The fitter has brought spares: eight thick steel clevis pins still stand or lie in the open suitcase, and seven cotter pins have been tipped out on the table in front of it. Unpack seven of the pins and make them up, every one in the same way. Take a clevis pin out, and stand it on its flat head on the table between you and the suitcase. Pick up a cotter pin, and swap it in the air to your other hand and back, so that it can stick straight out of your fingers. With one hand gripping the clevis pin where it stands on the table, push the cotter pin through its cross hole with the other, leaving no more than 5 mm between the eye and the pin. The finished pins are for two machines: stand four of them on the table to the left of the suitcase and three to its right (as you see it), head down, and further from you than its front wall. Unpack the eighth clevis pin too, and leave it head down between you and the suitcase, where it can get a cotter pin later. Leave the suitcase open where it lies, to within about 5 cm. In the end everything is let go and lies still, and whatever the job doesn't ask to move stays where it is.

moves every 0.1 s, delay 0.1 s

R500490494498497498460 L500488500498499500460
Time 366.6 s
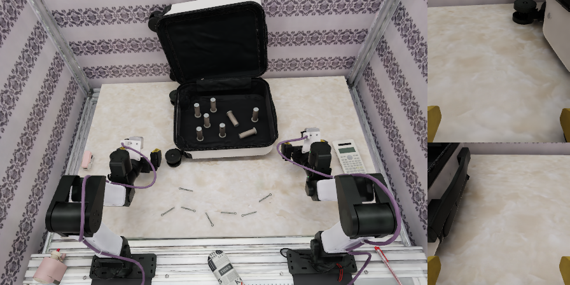C557 R567724394496539592600499504093 L425728392513540591599498487093

R499480488496494496460 L500475500496499500460
R493469480494488494460 L504457503494498500478
R488465476493484492477 L507442508494497500500
R478478474489481490487 L515451507490496500500
R471494472486479489500 L520469502484495500500
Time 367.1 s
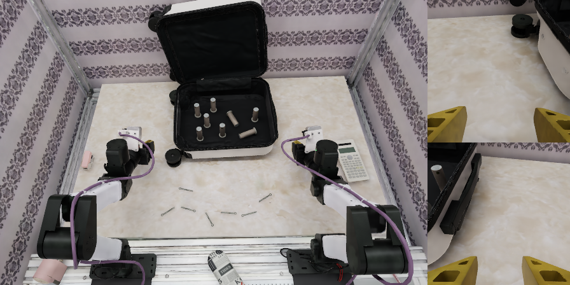C557 R566714388491542590599493513032 L426714395512542590599498487051

R466507470483478489500 L524486500481494500500
R461510469483477489500 L524490501481493501500
R460505470486477489500 L525494504482492501500
R461499471488477489500 L526500506482492501500
R463498471489478489500 L527506506483492501500
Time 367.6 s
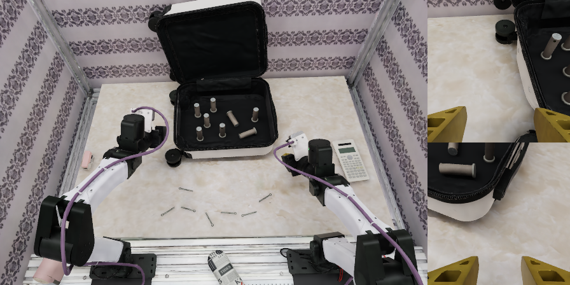C557 R554717377477561576591485540032 L439704399511556582599496490051

R465497471490479489500 L528507506484491502500
R466497471490480489500 L529506508485491502500
R469497472490481489500 L530504509486491502500
R470496473490482488500 L529504509486491501500
R471499473490482488500 L529505508486491502500
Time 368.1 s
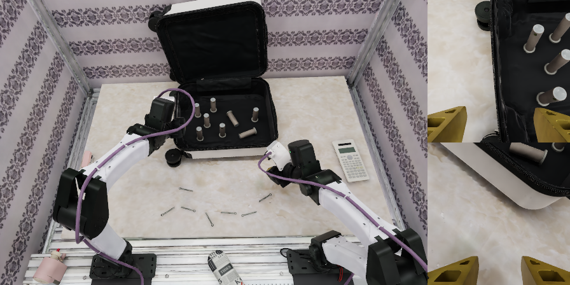C557 R538718366465574558573483566032 L455705404506570571600496495051

R472503472488482487500 L526505506486492502500
R473504471488483486500 L524506504487493502500
R473503472489483486500 L518505500488493503500
R473502472489483487500 L515505499489494503500
R474502472489483487500 L511505498490494503500
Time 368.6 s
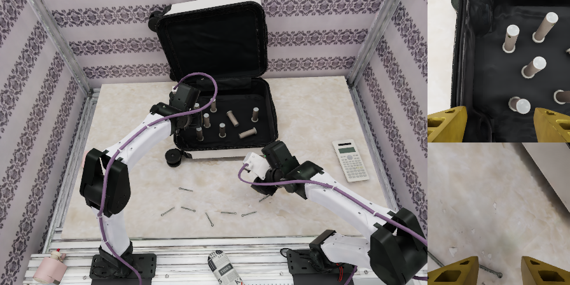C557 R524720355464585538551484585032 L468706409503579561600495501051

R474502472489483487500 L508504498492495503500
R474502472489482486500 L505505497493495503500
R474502471489482486500 L505504497494496503500
R477502472489483487500 L505503498494497503500
R480503473490484488500 L505502499495497503500
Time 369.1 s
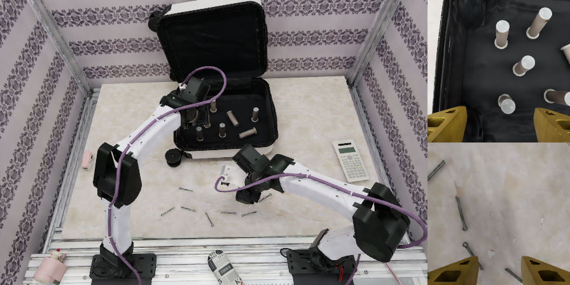C557 R510722345470594517527491596032 L472706410501583556600496504051

R491501481492490490500 L502503498496497503500
R494503483493491492500 L502504497496498503500
R494504484493492493500 L503503497496498503500
R495503486494493494500 L503502498496498503500
R495505487495494495500 L501503498497498503500
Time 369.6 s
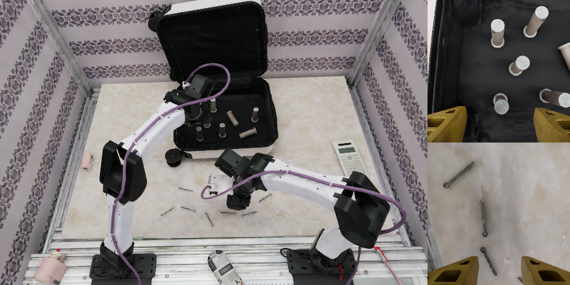C557 R505724341477597508514495599032 L475706411500585553600496505051

R496505488495495496500 L499504496497498503500
R497503489495496497500 L498504496497498503500
R497504491496496497500 L498503497498498503500
R497503492496496498500 L499503498498498502500
R497502492496497499500 L499503498
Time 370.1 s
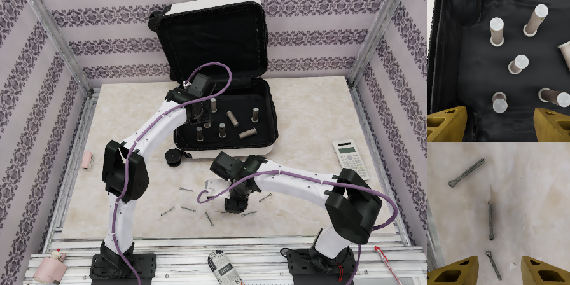C557 R504727339480598505510497599032 L475706411499585552600497506051

R497504493497497499500 L499501499
R497505493497497499500
R498508492496497499500
R498510493497498499500
R499509492497498499500
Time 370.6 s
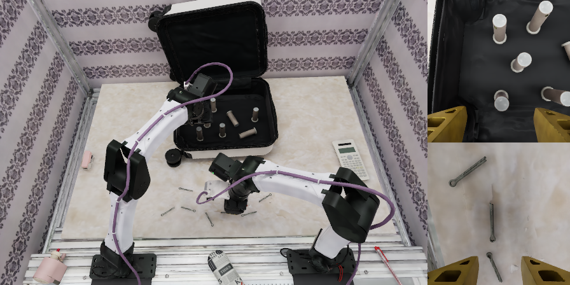C557 R503728339481598505510497600032 L475707410497586551600498508051

R500508492496498499500
R501507491496498499500
R501506491496498498500
R501506491496498498500
R501506491496498498500
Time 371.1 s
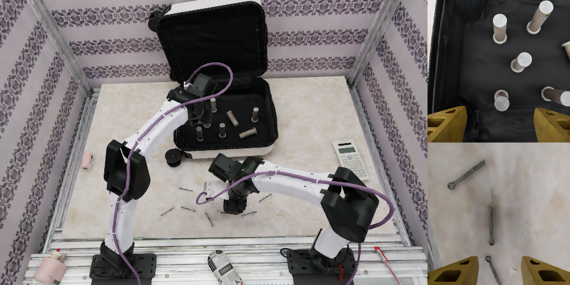C557 R503729339480598505509497600032 L475707410497586551600499508051

R502505492496498499500
R502503494497499499500
R502502496
R502501497
R502500498
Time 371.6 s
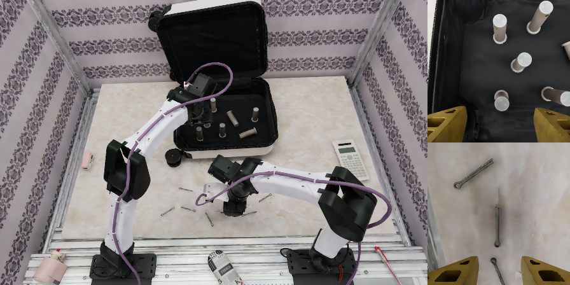C557 R502730337480598502508500600032 L475707410497586551600498508051

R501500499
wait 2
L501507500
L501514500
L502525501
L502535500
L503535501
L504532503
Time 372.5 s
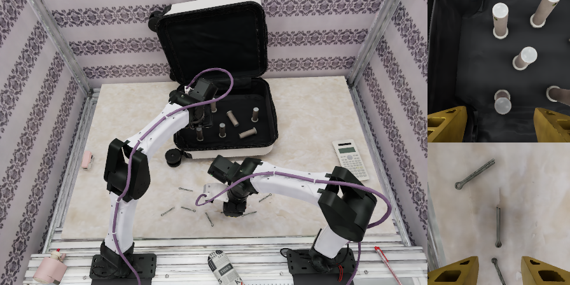C557 R502730337480598502508500600032 L474713410497587550600500507051

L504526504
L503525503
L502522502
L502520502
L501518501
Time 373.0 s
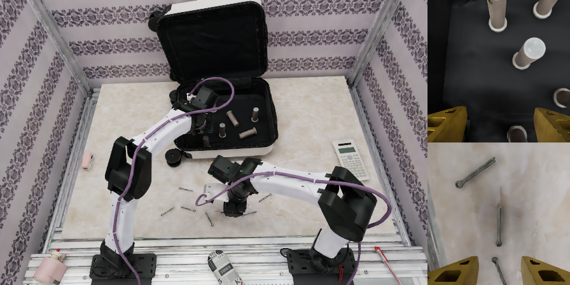C557 R503730337481598501508500600032 L475721411497586550600499507051

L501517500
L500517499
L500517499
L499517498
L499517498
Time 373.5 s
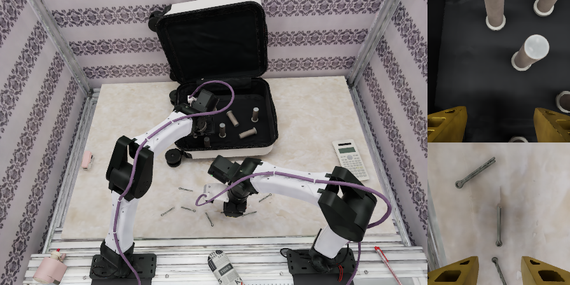C557 R503730337481598501508500600032 L476724411498586551600498507051

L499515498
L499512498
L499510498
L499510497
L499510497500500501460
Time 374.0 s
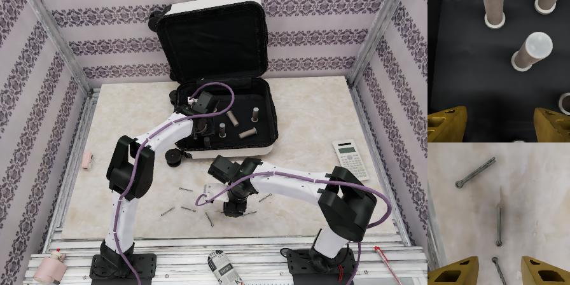C557 R503730337481598501508500600031 L476726411498586551600498507051

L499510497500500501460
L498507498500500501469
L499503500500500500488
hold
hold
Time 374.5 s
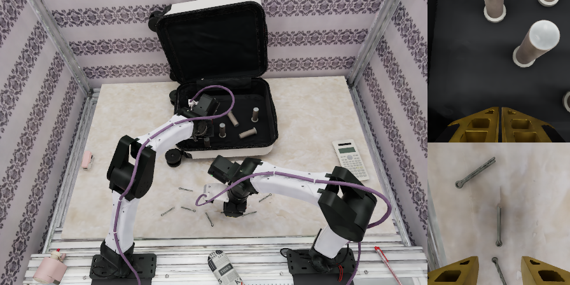C557 R503730337481598501508500600031 L476728411498586551600499507000

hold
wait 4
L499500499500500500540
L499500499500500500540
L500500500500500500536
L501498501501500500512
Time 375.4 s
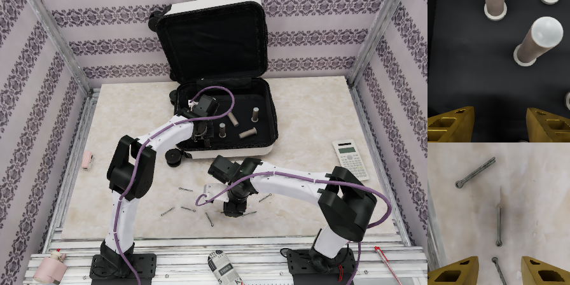C557 R503730337481598501508500600031 L476729410498586551600499507042

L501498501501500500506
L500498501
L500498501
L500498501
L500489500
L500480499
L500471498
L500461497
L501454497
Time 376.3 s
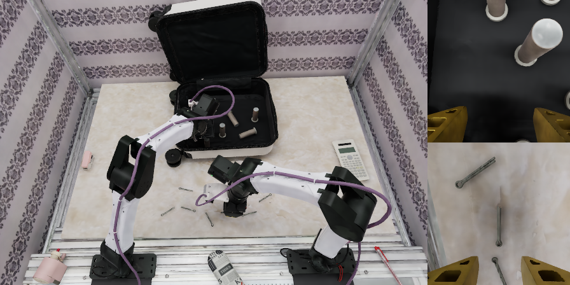C557 R503730337481598501508500600031 L475727410497586551600500507051

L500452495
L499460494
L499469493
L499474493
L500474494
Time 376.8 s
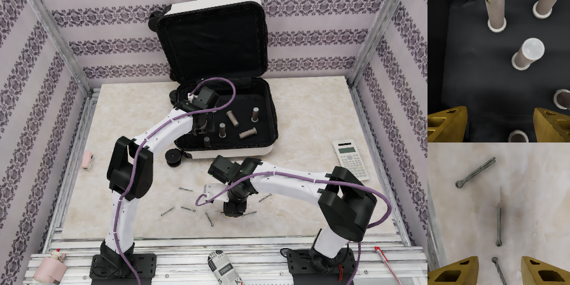C557 R503730337481598501508500600031 L475721411496587550600500507051

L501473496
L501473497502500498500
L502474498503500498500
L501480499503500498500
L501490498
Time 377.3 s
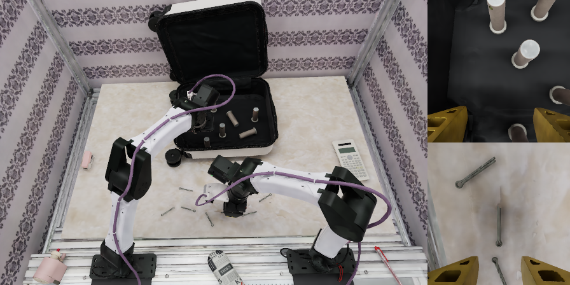C557 R503730337481598501508500600031 L476716410497586551600500507051

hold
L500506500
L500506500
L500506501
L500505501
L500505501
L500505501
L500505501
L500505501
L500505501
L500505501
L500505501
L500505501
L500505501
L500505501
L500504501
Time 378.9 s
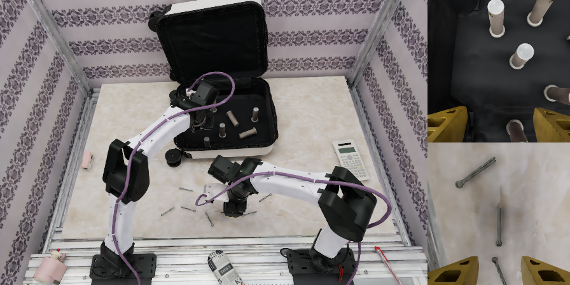C557 R503730337481598501508500600031 L476713409497586552600499507051

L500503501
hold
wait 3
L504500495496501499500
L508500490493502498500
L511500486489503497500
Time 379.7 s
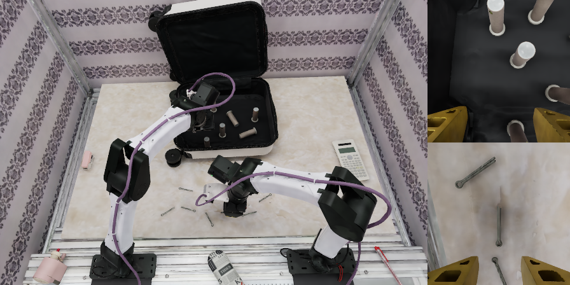C557 R503730337481598501508500600031 L476715410497586551600499507051

L513500480486503496500
L513502477485503496500
L511504475485503497500
L510505475486503498500
L508504477487503498500
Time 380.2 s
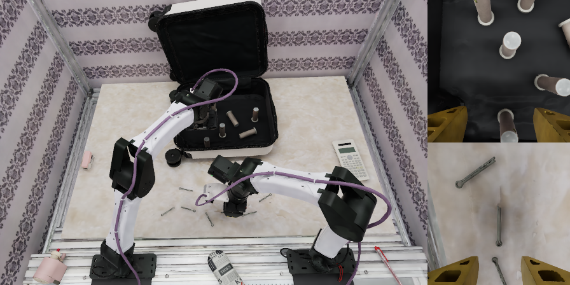C557 R503730337481598502508500600031 L480714407501590543600497505051

L508503479488502498500
L508502480488502497500
L508501480489502497500
L508502479488502498500
L506502481490502498500
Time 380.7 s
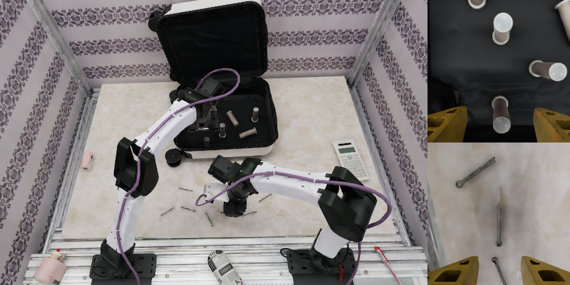C557 R503730337481598502508500600031 L482714404503593535600495503051

L505502484492501498500
L502502485493501499500
L502501486494501499500
L502501487494501499500
L502501487494501499500
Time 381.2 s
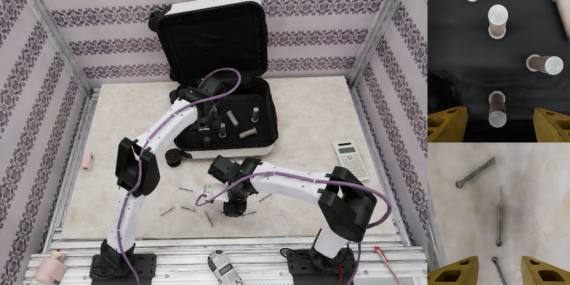C557 R503730337481598502508500600031 L483715403504594533600495503051

L502500489495501499500
L502499493497500499500
L501498497
hold
hold
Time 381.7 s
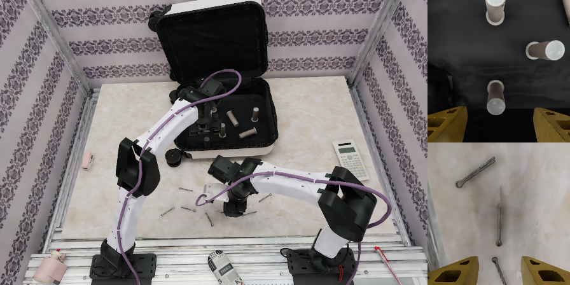C557 R503730337481598502508500600031 L483715400505596528600494503051

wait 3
L500507499499500502500
L499514497496500503500
L499521496495500503500
L499526495494500504500
L499521495495501503500
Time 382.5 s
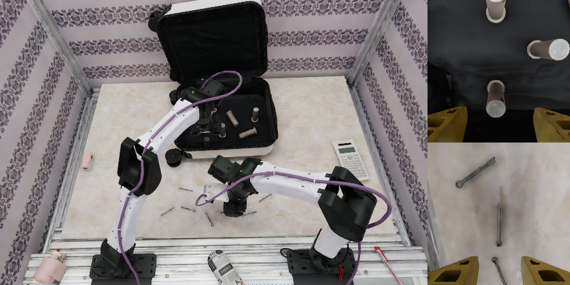C557 R503730337481598502508500600031 L483717400504596526600495503051

L499520495496501503500
L498519495496501502500
L498518495497501502500
L498521495496500503500
L498521496497500503500
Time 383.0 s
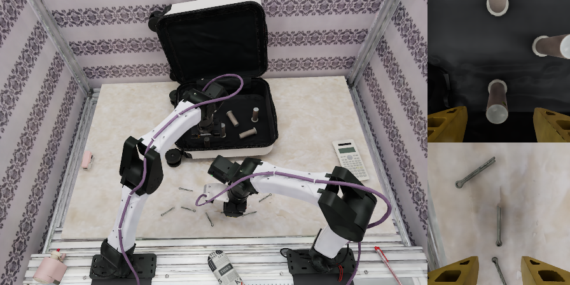C557 R503730337481598502508500600031 L483721399502597523600497503051

L499519497498500502500
L499519497
L500519498
L500518499
L501517500
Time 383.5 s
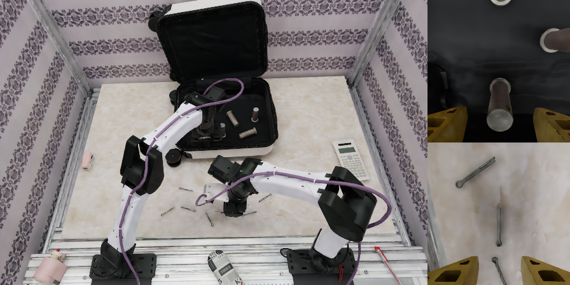C557 R503730337481598502508500600031 L482725398500598521600499503051

L501514500
L501511500
L501510500
L500510499
L500510499499501500460
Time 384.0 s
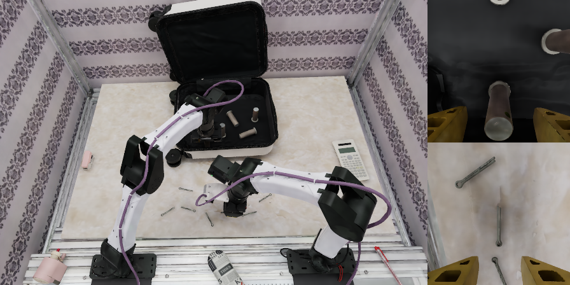C557 R503730337481598502508500600031 L483726398501598521600499503051

L500510498499501501460
L500507499499501501469
L500506499500501500481
L500506499500501500481
L500506499499501500481
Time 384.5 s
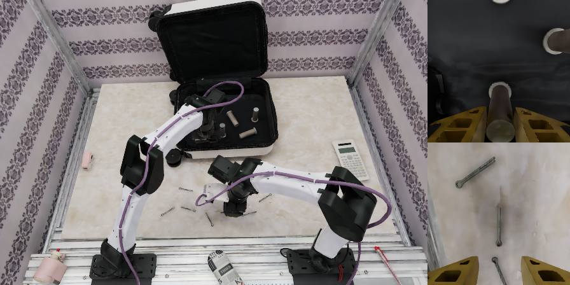C557 R503730337481598502508500600031 L483727398501598521600499503020

L500506499
L500506499
L500506500
L500506500
L500506500
L500506500
L500506500
L500506500
R500507500 L500506500
R501515500 L500506500
R501522499 L500506500
R503530498 L500506500
R503530498 L500506500
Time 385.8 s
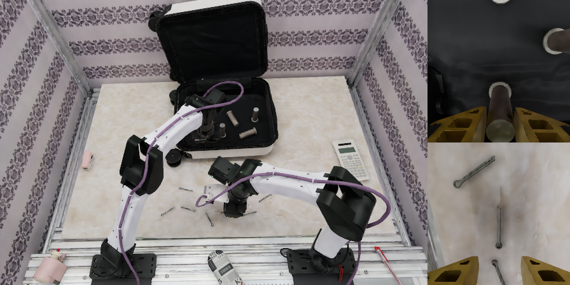C557 R503733337481598501508500600031 L483727398501598522600499503020

R501527500 L500506500
R499522501 L500506500
R499519501 L500506500
R499517500 L500506500
R500516500 L500506500
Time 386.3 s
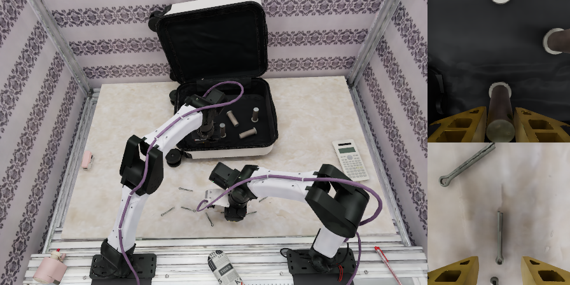C557 R503740336482598501508500600031 L483727398501598522600499503020

R501516499 L500506500
R502517498 L500506500
R503517498 L500506500
R503516498 L500506500
R502513498 L500506500
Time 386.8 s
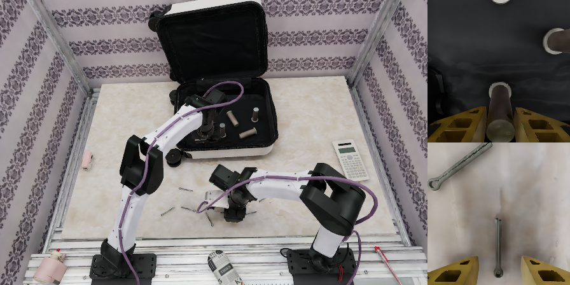C557 R503744337481598501508500600031 L483727398501598522600499503020

R502510498 L500506500
R503509498 L500495501501500500490
R504509498 L500485502503501499490
R504509497 L500470503505501497490
R504508497 L501456504508501495490
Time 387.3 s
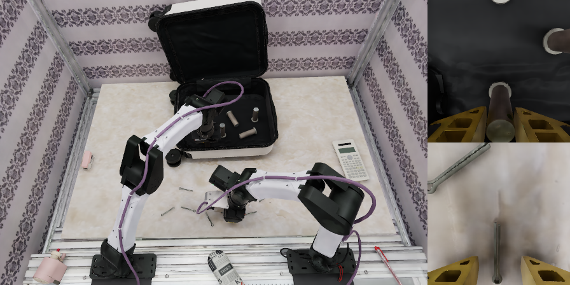C557 R502744337480598502508500600031 L482727398501598522600499503020

R504508497 L501448504509501494490
R504508497499500499469 L501434504513500492490
R504508497499500499469 L502419505516500490490
R505508496499500498489 L502421505516500490490
R506508495 L501430504514501491490
